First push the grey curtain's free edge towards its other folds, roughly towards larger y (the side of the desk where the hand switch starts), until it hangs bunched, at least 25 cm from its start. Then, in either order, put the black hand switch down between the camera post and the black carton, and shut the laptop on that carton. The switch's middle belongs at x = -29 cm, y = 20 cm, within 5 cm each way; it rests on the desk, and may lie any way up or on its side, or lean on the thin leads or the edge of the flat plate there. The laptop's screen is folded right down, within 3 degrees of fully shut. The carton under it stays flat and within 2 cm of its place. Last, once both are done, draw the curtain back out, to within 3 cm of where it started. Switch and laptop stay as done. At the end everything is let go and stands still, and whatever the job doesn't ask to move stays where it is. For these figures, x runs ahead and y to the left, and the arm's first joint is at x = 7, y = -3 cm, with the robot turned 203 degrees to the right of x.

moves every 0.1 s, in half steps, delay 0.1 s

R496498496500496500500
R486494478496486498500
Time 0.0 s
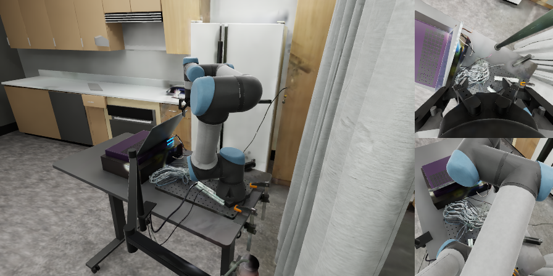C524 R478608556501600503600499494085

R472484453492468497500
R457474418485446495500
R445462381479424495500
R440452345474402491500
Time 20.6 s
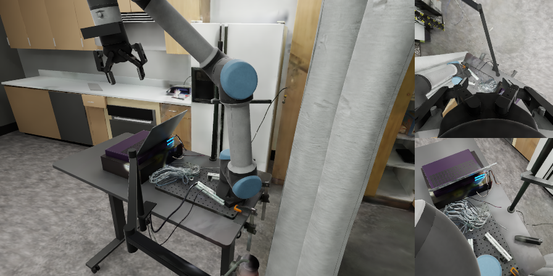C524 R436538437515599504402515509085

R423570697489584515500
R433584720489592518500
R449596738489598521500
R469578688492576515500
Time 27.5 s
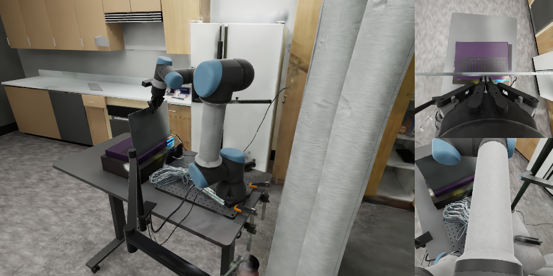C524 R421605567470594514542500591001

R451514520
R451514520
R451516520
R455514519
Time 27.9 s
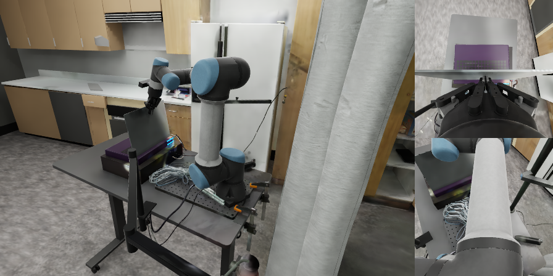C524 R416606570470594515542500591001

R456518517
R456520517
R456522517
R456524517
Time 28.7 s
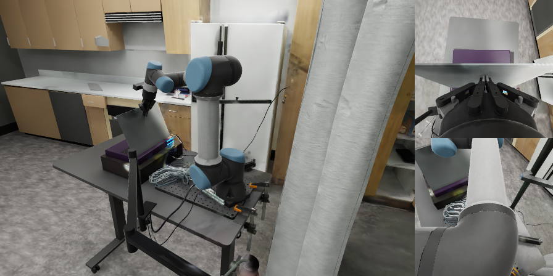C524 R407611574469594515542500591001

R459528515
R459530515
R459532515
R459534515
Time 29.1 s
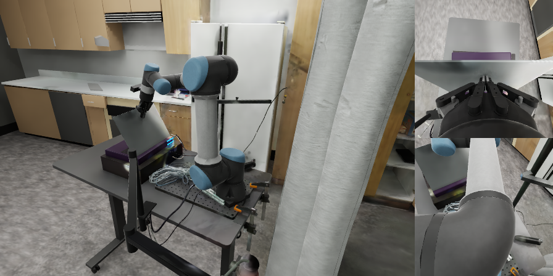C524 R403614576469594515542500591001

R459536515
R461536513
R461536513
R464534513
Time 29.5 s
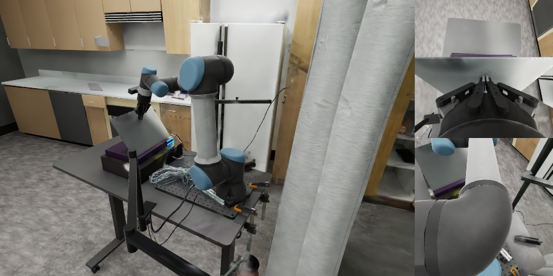C524 R398617578469594515542500591001

R465536512
R465538512
R467540511
R467542511
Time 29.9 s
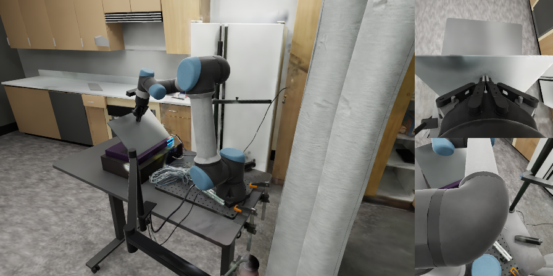C524 R395621580469594515542500591001

R467542511
R467544511
R467544511
R470542511
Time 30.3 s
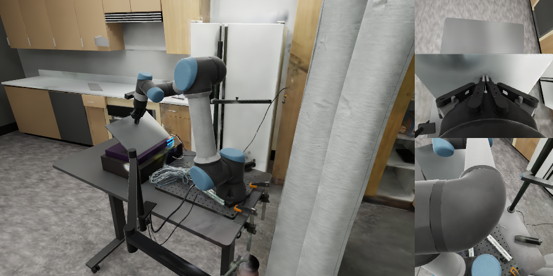C524 R391626582469594515542500591001

R471544510
R474544510
R475546508
R477548507
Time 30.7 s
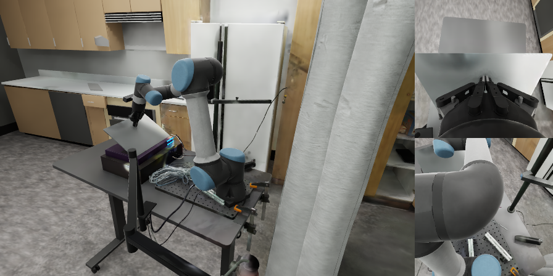C524 R388630583469594515542500591001

R477550507
R478550509
R478552509
R480548507
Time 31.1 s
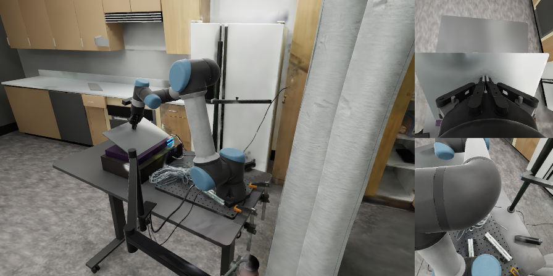C524 R386635584469594515542500591001

R483546505
R487544503
R489542502
R490540501
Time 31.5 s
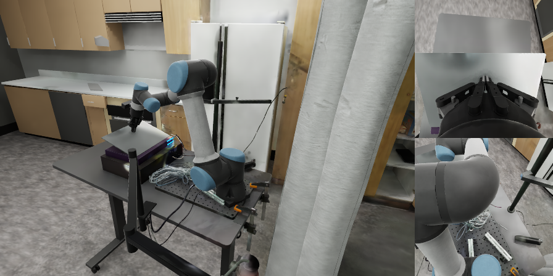C524 R384639585469594515542500591001

R493538501
R493536501
R494534500
R494532500
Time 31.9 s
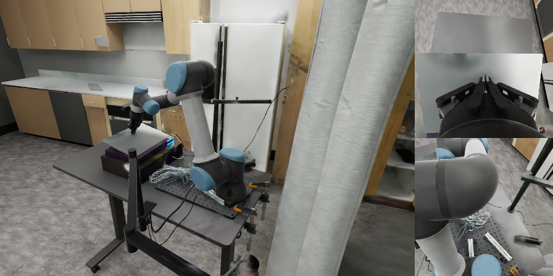C524 R383643585469594515542500591001

R496530498
R496528498
R496526498
R497524497
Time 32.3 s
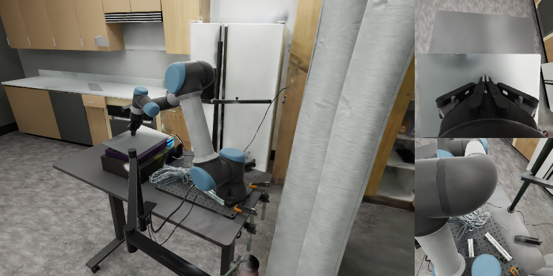C524 R383646585469594515542500591001

R497522497
R497522497
R497520497
R497520497
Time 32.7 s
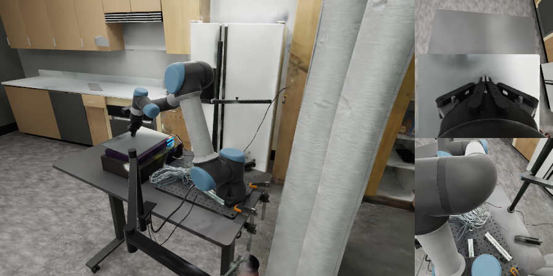C524 R383647586469594515542500591001

R497518497
R497518497
R497518497
R497518497
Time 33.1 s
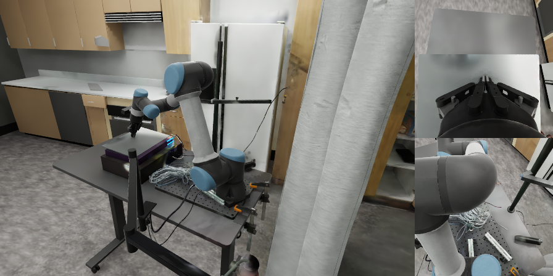C524 R382648586469594515542500591001

R497518497
R497518497
R497518497
R497518497
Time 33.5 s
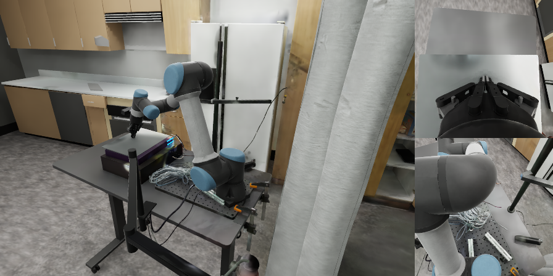C524 R382649586469594515542500591001

R497516497
R497514497
R497512497
R497512497
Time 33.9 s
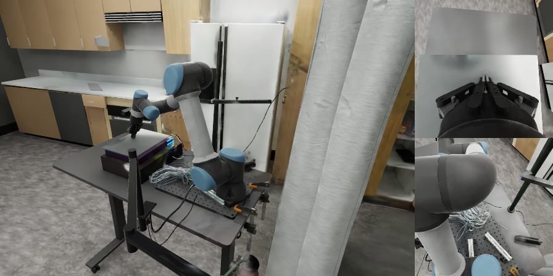C524 R382650586469594515542500591001

R497510497
R497510497
R499510496
R499510496
R499510496
R499510496
R499510496
R499510496
R499510496
R499510496
R503498495500500500540
R506488492500500500540
R510476491499500499540
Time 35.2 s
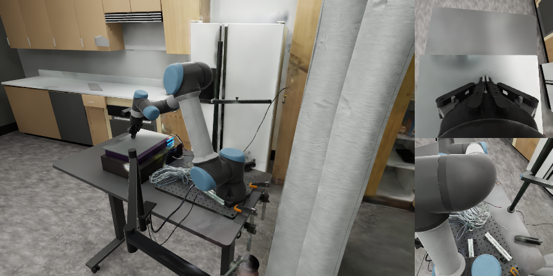C524 R382650586469594515542500591001

R512466489499500499540
R515460490499500499540
R512466492500500500540
R513462494500500500533
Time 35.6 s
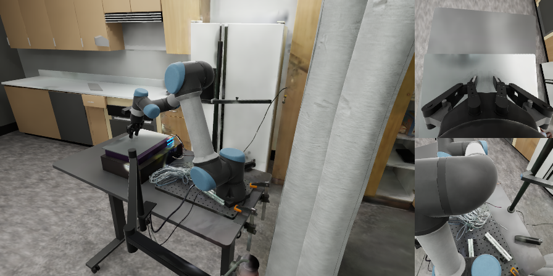C524 R384647584469594514542500591041

R513460494500500500533
R515458492500500500522
R516454494500500500508
R517452493
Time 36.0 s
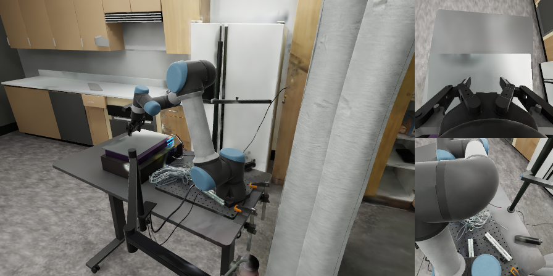C524 R386642584470594514543500590074

R513460494
R507470496
R503482497
R501488499
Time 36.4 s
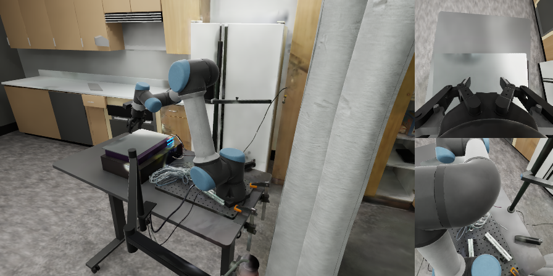C524 R387639583470594514543500590074

R500492500
R499492501
R499494501
R499496501
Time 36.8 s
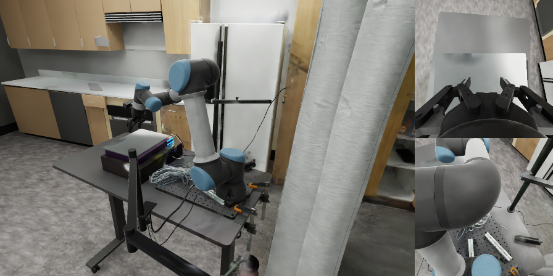C524 R387638583470594514543500590074

hold
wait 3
R507496502
R529484506501506501500
R564466512501514501500
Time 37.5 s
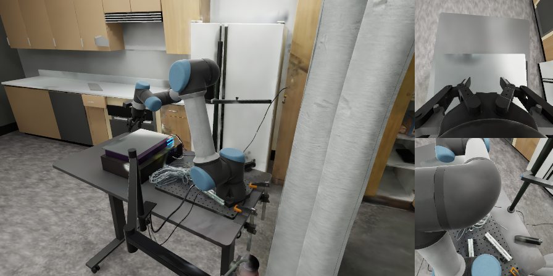C524 R387637583469594515543500591074

R610448515501524501500
R655432515503536503500
R696422510503546503500
R732418499504554502500
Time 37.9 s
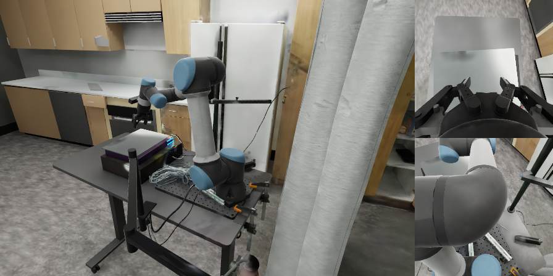C524 R401629586470593519552499585074

R760422483505562503500
R707444479504548502500
R718454462504554502500
R723470444505558503500
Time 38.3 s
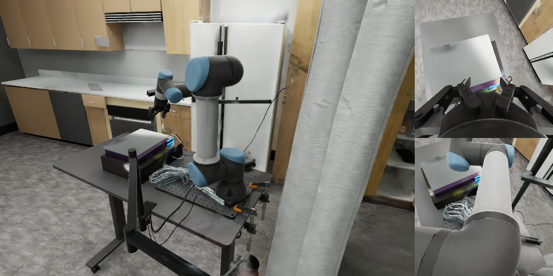C524 R426620585473593527568499573074

R742484423505566503500
R692494433505554503500
R693512419505558503500
R687530409505560503500
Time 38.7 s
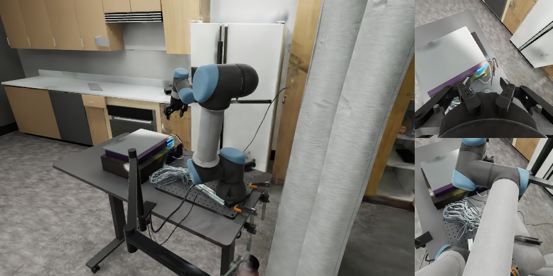C524 R455616577480591536585498552074

R689548396505564503500
R685566389507568505500
R669582389507568505500
R648592398507564505500
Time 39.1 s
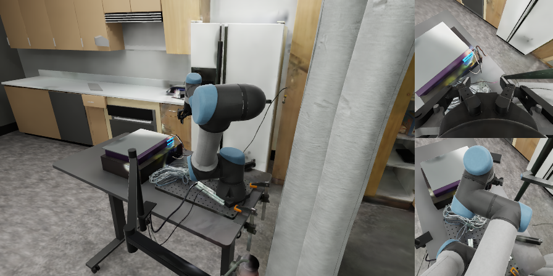C524 R477621565489590543596499528074

R623596409505558503500
R599592425504550502500
R576582441504540502500
R553564458503530500500
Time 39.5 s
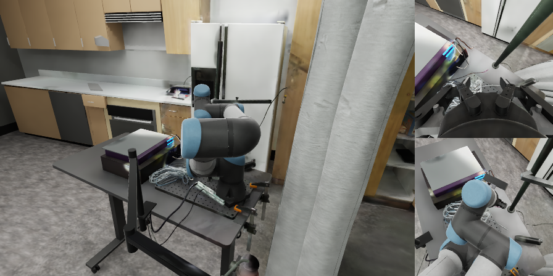C524 R492631555498588547600499505074

R533546474503520500500
R518530484500512500500
R510518491500506500500
R506512495
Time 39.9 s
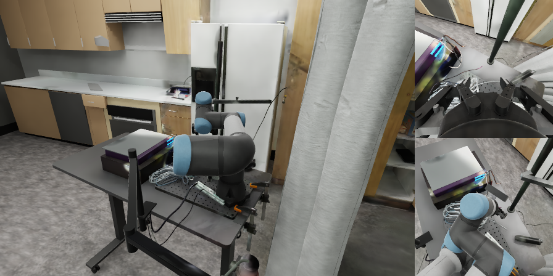C524 R495636552502588548600500497074

R503510497
R503508497
R500508497
R500504497
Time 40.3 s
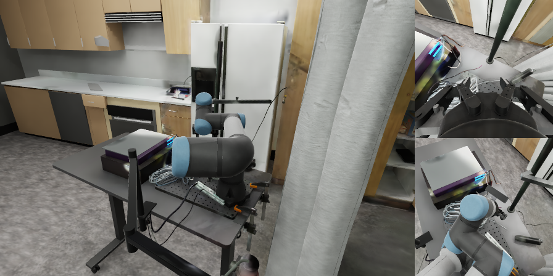C524 R496636552502588548600500497074

R499502499
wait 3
R507504507497504500500
R530516524494518502500
R564536545488538505500
